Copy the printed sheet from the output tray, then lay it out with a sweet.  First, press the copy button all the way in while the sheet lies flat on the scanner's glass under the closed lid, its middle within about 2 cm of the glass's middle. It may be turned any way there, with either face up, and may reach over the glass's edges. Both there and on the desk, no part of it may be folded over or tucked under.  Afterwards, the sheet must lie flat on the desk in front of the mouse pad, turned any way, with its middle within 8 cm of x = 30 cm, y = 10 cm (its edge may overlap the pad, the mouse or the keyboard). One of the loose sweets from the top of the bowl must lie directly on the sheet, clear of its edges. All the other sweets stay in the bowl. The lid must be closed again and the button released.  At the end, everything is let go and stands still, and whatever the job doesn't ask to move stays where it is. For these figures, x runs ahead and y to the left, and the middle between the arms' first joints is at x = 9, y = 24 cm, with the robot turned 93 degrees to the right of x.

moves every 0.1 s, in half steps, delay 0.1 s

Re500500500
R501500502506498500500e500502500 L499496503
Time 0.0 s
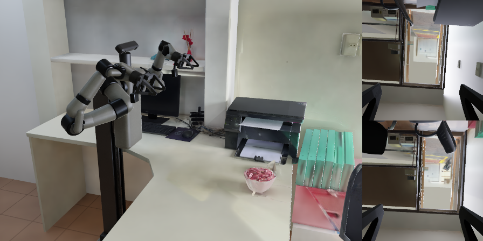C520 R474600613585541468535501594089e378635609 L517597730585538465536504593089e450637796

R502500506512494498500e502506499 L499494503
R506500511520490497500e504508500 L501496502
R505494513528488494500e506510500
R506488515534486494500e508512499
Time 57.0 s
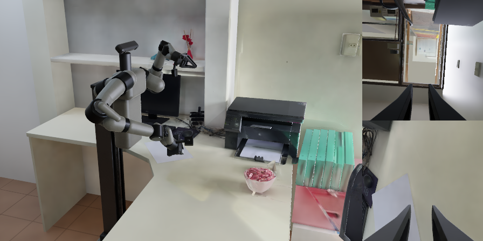C520 R500689653549565558501566425025e411615593 L516597730586538465536505593017e450637795

R547474472486498492500
R560468461483498489500e530484500
R542476474488500492500e522482501
R541478478488498492500
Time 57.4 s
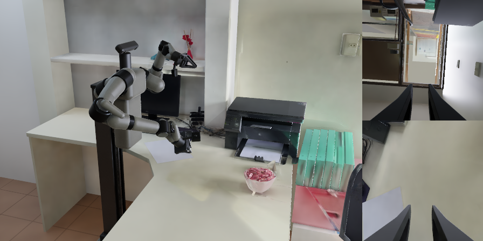C520 R508685647552568552504559419025e414614593 L516597730586538465536505593017e450637795

R550484473486498492500
R561480464481498490500
R545480477488500492500
R544492481491498493500
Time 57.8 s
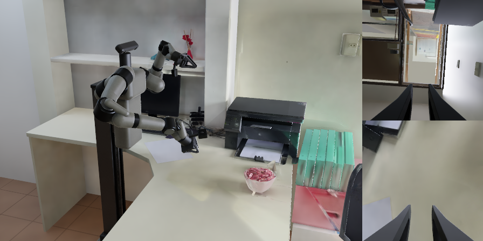C520 R517682641555569546508551414025e419614594 L516597730586538465536505593017e450637795

R554504473489498493500e539504507
R568500466486500490500e547506510
R548488486491498493500
R546498491493496494500
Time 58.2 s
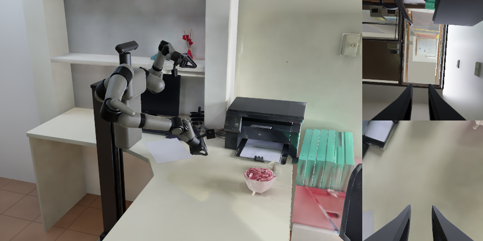C520 R528683634559571538509541409025e426616595 L516597730586538465536505593017e450637795

R556506479489496493500
R569504468486498490500
R545498488493498494500
R546498491493498494500
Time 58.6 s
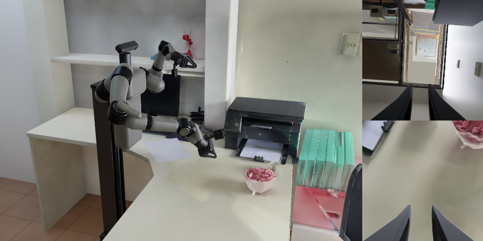C520 R539684629562571533512533406025e433619598 L516597730586538465536505593017e450637795

R556504479489498493500
R570502470488498490500e549506522
R545498490495496493500e533498515
R548494486493498492500
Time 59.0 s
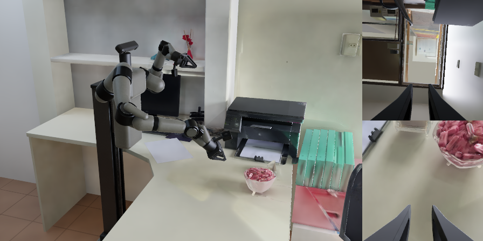C520 R549685622566570526513524404025e440621601 L516597730586538465536505593017e450637795

R556506485489498493500
R569508479488498492500
R546498491495498493500
R550492490495498491500
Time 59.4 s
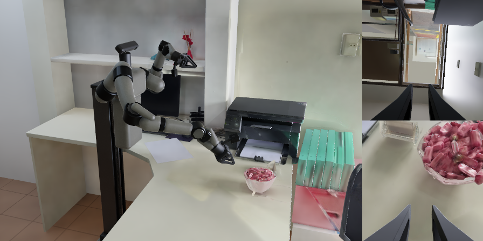C520 R559688618568570521515515402025e447622605 L516597730586538465536505593017e450637795

R559498480490498491500
R564500478490498491500
R544498497496496495500
R537496501498498494500
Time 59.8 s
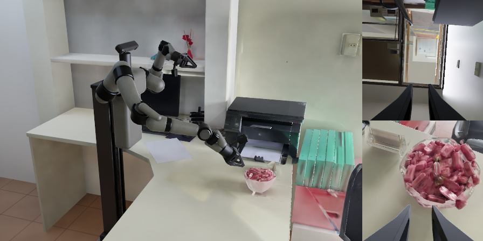C520 R568688613571568517516507402025e454623610 L516597730586538465536505593017e450637795

R534496494496498495500
R531498493496498495500
R523496498
R520496501499500498500
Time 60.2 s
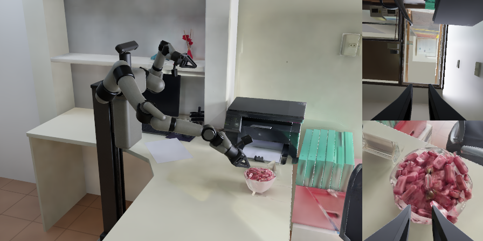C520 R574688610573567514517502402025e459623614 L516597730586538465536505593017e450637795

R519498499
R520498501499498496500
R518496502
R515498501
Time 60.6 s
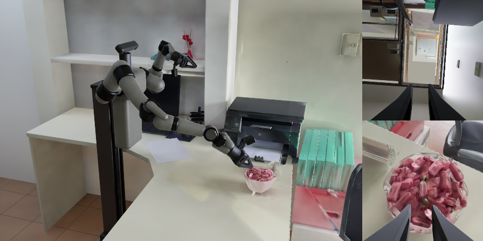C520 R577688609574566513517500402025e462623617 L516597730586538465536505593017e450637795

R516498498499500498500
R512496504
R508496510
R504498505
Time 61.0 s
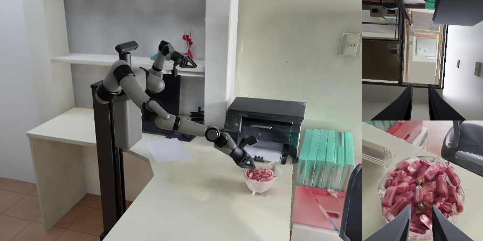C520 R578688608574566512517498401025e464623619 L516597730586538465536505593017e450637795

R504496505
R502496506
R501496504
hold
R515512505
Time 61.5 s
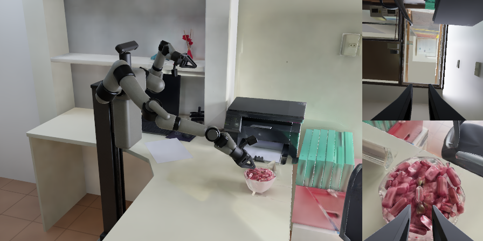C520 R579688608575566512517498402025e465623621 L516597730586538465536505593017e450637795

R525520510
R520520520
R519516527
R518514515
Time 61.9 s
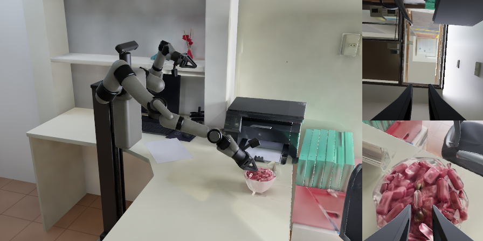C520 R583690609575565512517498401025e470623626 L516597730586538465536505593017e450637795

R512520515
R507524519
R501534515
R499528509
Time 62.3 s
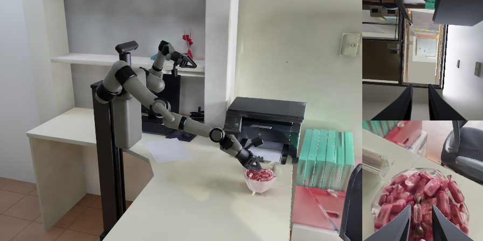C520 R586691609576564511517497401025e472624630 L516597730586538465536505593017e450637795

R500524513
R502522512
R501522508
R498520511
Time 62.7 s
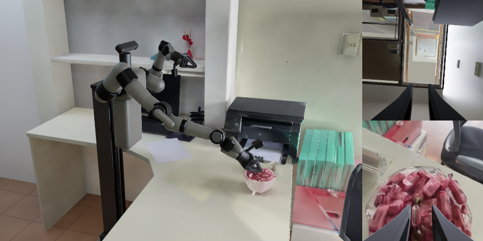C520 R587694609576564511517497401025e473630633 L516597730586538465536505593017e450637795

R496514512
R498508505
R498506501
R497506499
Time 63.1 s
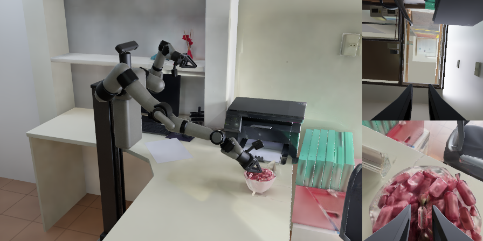C520 R587695610575565512517498402025e473631635 L516597730586538465536505593017e450637795

R498508505
R498506505
hold
hold
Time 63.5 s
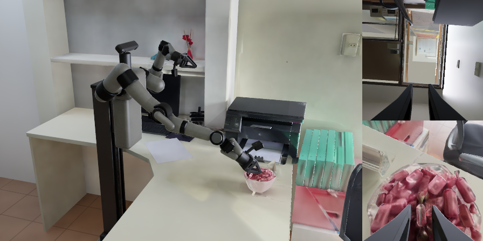C520 R586696611575565513517499402025e473632635 L516597730586538465536505593017e450637795

hold
hold
R499504496
R496510495
R497510497
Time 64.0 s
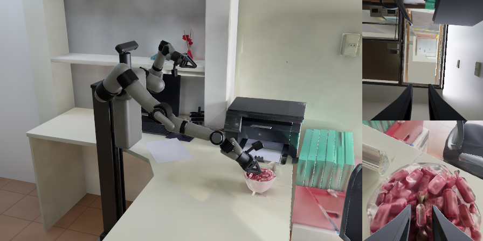C520 R586696609575565511517498401025e473632635 L516597730586538465536505593017e450637795

R499508503
R502500506
R505496507
R503496501
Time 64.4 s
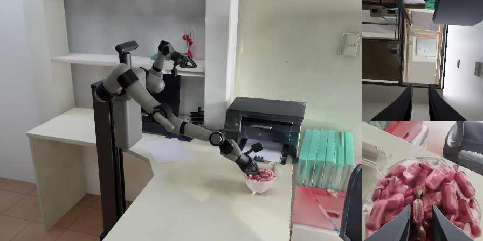C520 R586697610574566512517499401025e473633636 L516597730586538465536505593017e450637795

R503496501
hold
hold
hold
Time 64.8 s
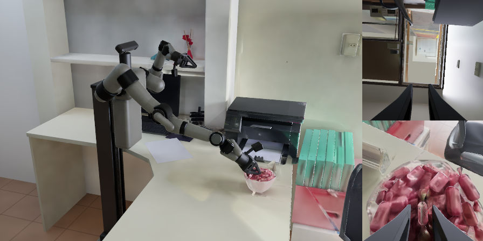C520 R586697611575565513517500402025e473633636 L516597730586538465536505593017e450637795

hold
hold
hold
R500500500500500500495
